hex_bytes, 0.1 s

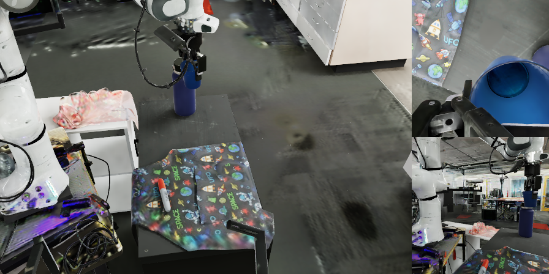R -50 682 1107, 0 100 0, -53 0 85, 74. Camera 952, 0 66 75, 100 1 0

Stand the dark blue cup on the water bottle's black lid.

7CD8D274E800800800978
